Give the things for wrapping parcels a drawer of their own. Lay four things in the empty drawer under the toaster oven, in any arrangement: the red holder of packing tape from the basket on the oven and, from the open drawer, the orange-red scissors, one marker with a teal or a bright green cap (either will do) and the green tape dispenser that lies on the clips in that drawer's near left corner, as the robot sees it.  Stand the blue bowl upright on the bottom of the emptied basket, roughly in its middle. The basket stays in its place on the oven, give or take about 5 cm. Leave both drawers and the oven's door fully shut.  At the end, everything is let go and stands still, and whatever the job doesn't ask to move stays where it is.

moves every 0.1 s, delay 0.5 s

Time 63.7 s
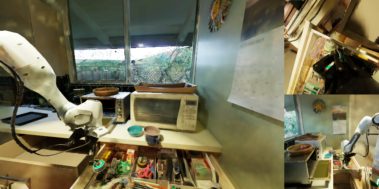C511 R426623380494599487462510592015e376476322

R475491519498471497490
R474492520498471498490
R472493521498471498490
R469494523499471499490
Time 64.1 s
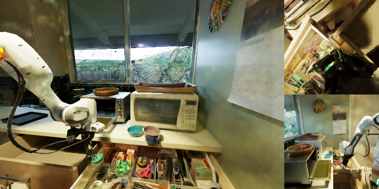C511 R420622386500599484441512580015e375476323

R465496524500472499490
R462498524501475501490
R460501524503478502490
R459504523504482504490
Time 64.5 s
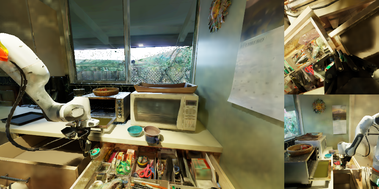C511 R411621393508598484419516557015e373476324

R457508522505486505490
R458517520506488507490
R460525518507488509490
R471536512506489509490
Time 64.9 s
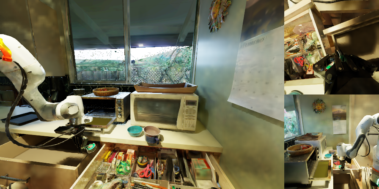C511 R400621400511598487408515536015e371476325

R481544506506489509490
R490550502505492507490
R495552501504493506490
R499553500502496504490
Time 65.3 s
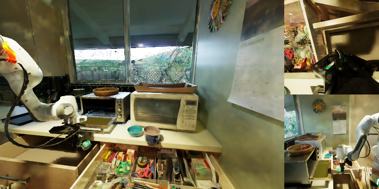C511 R389624406508599493404510526015e371477329

R501553501501497503490
R502551503
R500550505
R499545506
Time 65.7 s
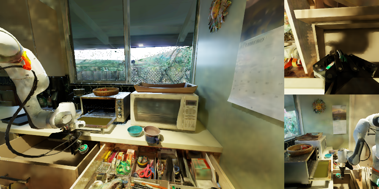C511 R384636408502600499402502517015e376480339

R498541506
R498528506
R499523506
R500519505
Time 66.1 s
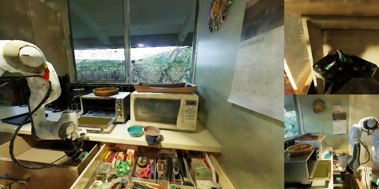C511 R385652407499600499401499514015e382488355

R500518505
R500514503
R500513503
R500511503
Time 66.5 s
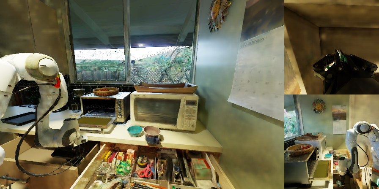C511 R385661407499600498401499514015e383494364

R500510503
R500508502
R500508502
R500508502
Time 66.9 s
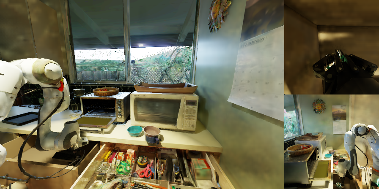C511 R385665408499600498401499514015e383498369

R500507502
R500505501
R500505501
R500505501
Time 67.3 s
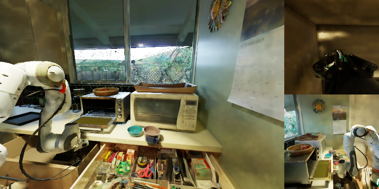C511 R385668408499600498401499514015e383500371

R500505501
R500505501
R499505500
R499505500
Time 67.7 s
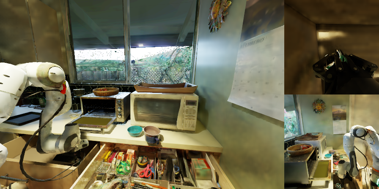C511 R385668408499600499401499514015e383501372

R499505500
R500502500
R500500500
R500500500501500500516
R500500500501500500516
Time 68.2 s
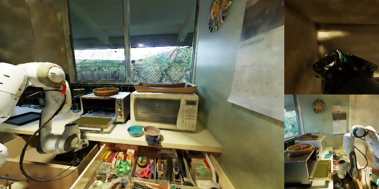C511 R385668408499600499401499514015e383501372

R500500500501500500516
R500499500500500500508
hold
R500498501
R500498500
hold
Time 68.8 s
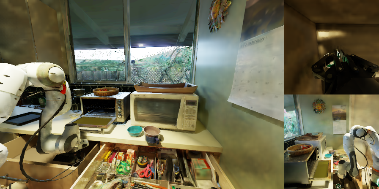C511 R385669408499600499401499514031e383501372

hold
hold
hold
R500488499
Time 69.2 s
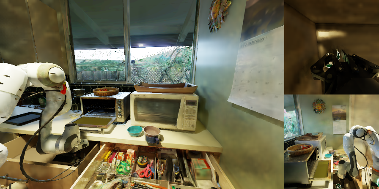C511 R385669409499600500401499514031e383501372

R500477499
R500467498
R499459495
R499448492
R499440490
R503428488498500498500
R506419486496500497500
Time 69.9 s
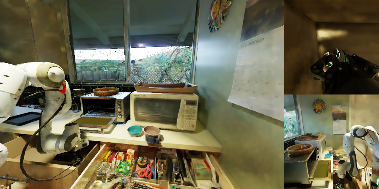C511 R385665410499600500401499514031e383498368

R511418484494499496500
R513420483493498495500
R521435480493498495500
R527450478494498496500
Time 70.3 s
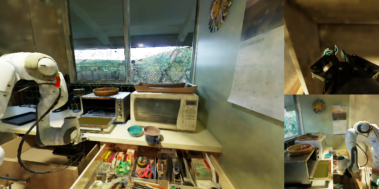C511 R385650411500600499401500515031e381488354

R533467477494498497487
R538480476494498498487
R542490476494498498490
R544495478494498498500
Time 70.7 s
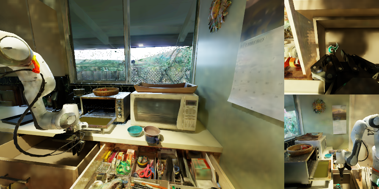C511 R389631409505600493401506515031e376480338

R545498479495497498500
R544498481495497499500
R545499483496497499500
R545500484496497500500
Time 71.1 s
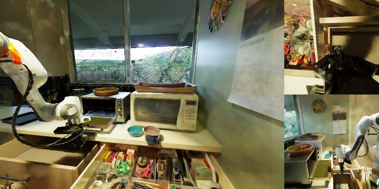C511 R400623404509599488402511515018e373477329

R545501485497497501500
R545503485497498502500
R545505486498498503500
R545506486499497503500
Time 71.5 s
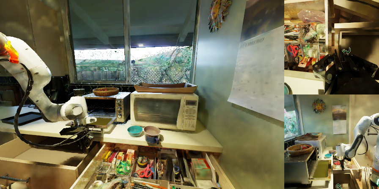C511 R415622397512598485402515514018e375477328

R546507487500497504500
R546507488501497504500
R547508489502497504500
R546509490503498505500
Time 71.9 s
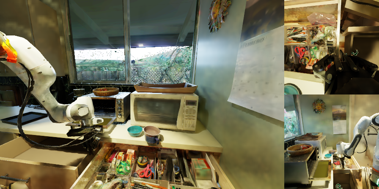C511 R426622392512598483402515514018e378477328

R545509490503498505500
R545510491504498505500
R545510492504498505500
R545510492504498505500
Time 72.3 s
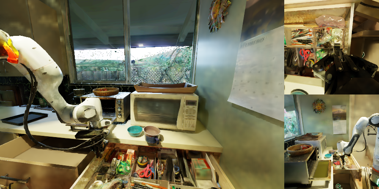C511 R440622387510598483402513514018e382478329

R546510492504498505500
R547510492504498505500
R547510492504498505500
R547511491504498505500
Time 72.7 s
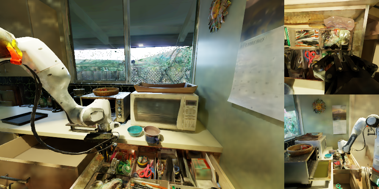C511 R453623382507599485401509514018e387479331

R547511491503498505500
R547511491503498506500
R546511491503498506500
R546510491503499506500
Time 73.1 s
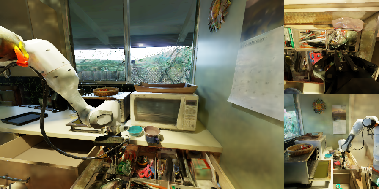C511 R466624377504599487401506514018e393481333

R546510490503499506500
R546511490504498506500
R546511491504498506500
R546511491504498507500
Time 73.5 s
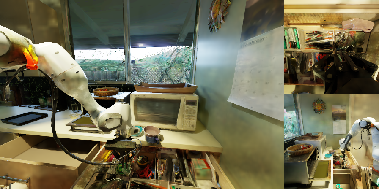C511 R481626372501599490401503514018e401485336

R546511492504498507500
R546512493504498506500
R546512494505498506500
R546513495505498506500
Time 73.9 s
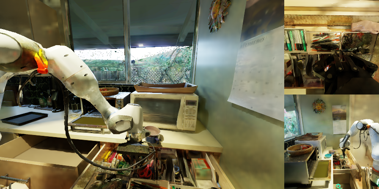C511 R493627368499600491401500514018e408489337

R546513495506498506500
R547513496506498506500
R547514496506498507500
R547515496506498507500
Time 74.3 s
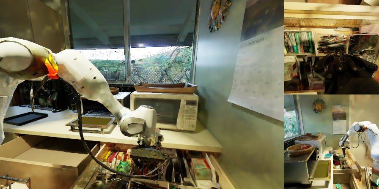C511 R508628362495600492401496514018e418495337

R547519497507498506500
R546524497507498506500
R533522502507498505500
R528525504507498505500
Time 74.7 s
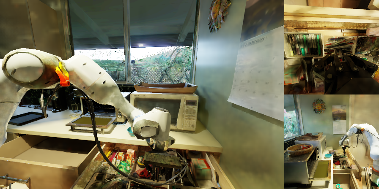C511 R519628357492599493401493514018e425502337

R524525506507498505500
R522524506507498505500
R518521506507498504500
R514521507507498503500
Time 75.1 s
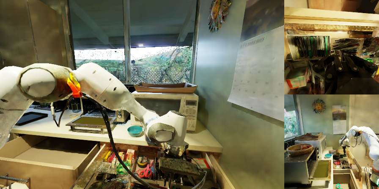C511 R531631352488599495402489514018e434511336

R511519507507498503500
R508518508507498503500
R506517509507499503500
R505516509507499503500
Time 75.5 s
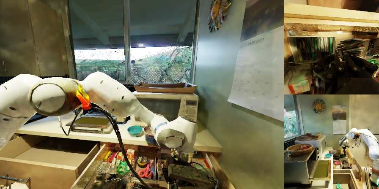C511 R537636351486599496402486514018e439519335

R505516508507498503500
R505515508507498503500
R504514508507498503500
R502511509507499503500
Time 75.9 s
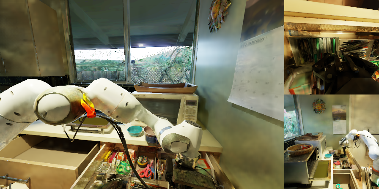C511 R540640350485599496402486514018e442524334

R501509510506499503500
R499508511506498502500
R499507511506498502500
R498507510506498502500
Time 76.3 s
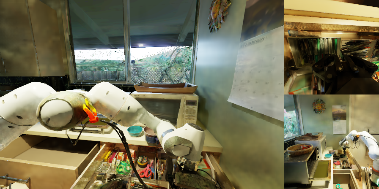C511 R542642349484599497402485514018e444528333

R499506508505499502500
R499504504504499501500
R500502502
hold
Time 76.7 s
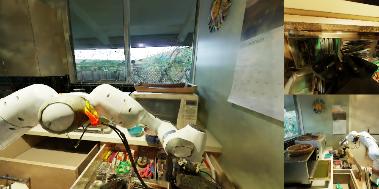C511 R542643350484599498402484514018e445529333

hold
hold
hold
hold
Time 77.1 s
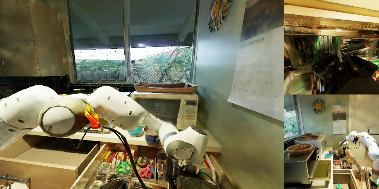C511 R542645351482598502402482512018e445530332

hold
hold
R497509491
R494518482499501500500
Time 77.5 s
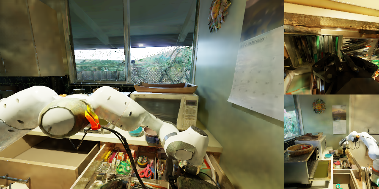C511 R542645352482598503402482511018e445531332

R493524480
R494527481
R496524487
R497520493
R499516498
R499513499
R500511500
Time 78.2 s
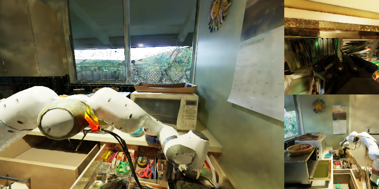C511 R540649348481598503403480512018e446532331

R499511500
R500508500
R500506500
R500505501
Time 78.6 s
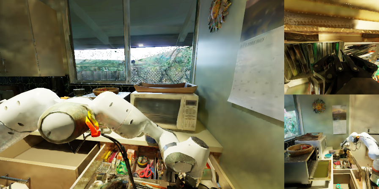C511 R539654346480598502403480513018e447533330

R500505501
R500505501
R500504501
R500503500500500499482
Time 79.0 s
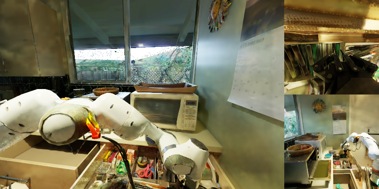C511 R539656346481598502403481513018e447534331

R500502500500500499482
R499502500500500500485
R498502500500500500488
R498502500500500500488
R498502500500500500488
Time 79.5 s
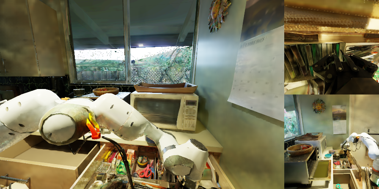C511 R540656346482598502402482512013e447534331

R498501500
R498501500
R498501500
R498501500
R500488500
R502475499
R504464499
R505454499
R502458498
R500465496
R497477495499501503490
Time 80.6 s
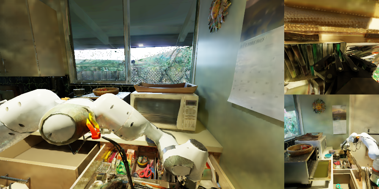C511 R540655346483598503402483512012e446533330

R496485494498501503490
R496490494498501503490
R496490494498501503490
R497490494498501502490
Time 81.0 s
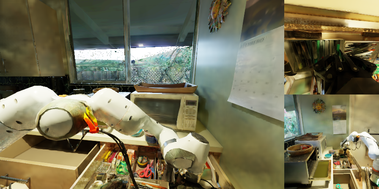C511 R543646347484599504402484512012e446530330

R497490494
R499490495
R499491497
R500494498
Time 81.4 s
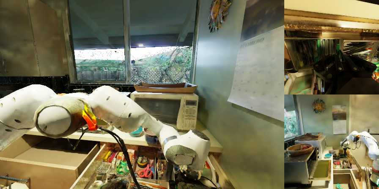C511 R542646347483599503402483512012e445529330

R500498499
hold
R500503499
R500503500
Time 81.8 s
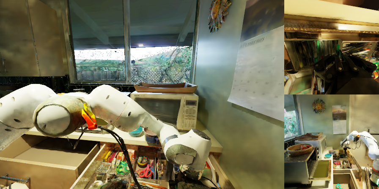C511 R541643346482598503402482512012e445528330

R500503501
R500503501
R500503501
R500503501
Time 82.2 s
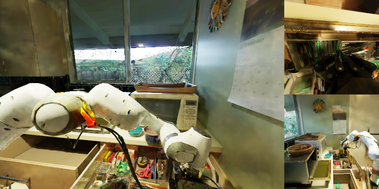C511 R542643346482598502402482513012e445528330

R501502501
R501502500
hold
hold
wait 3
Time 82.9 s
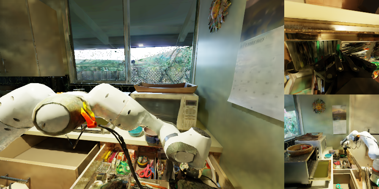C511 R541643346482598502403482513012e445528330

hold
R491493506
R480486512499500498490
R469479517499500497490
R459472520498500497490
R452467520498500497490
R448465518498500497490
R446466515498500497490
R445468513497500497490
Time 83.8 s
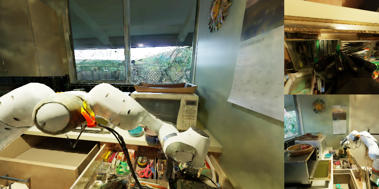C511 R540643348483599501402483513012e443525331

R444472511497500497490
R444474511497500497490
R443477510498500496490
R444478510498501496490
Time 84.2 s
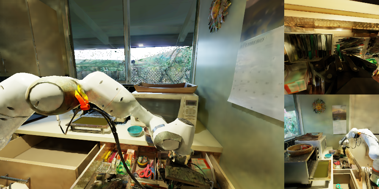C511 R529634357487599499402487513012e434512335

R443480509498501496490
R443482508497501496490
R443485508498500496490
R444487508498500496490
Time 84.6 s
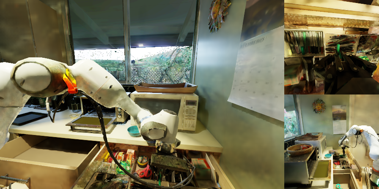C511 R516628362489599496401490512012e425501336

R444489507498500496490
R444490507498501495490
R445490507498501495490
R445490508499501495490
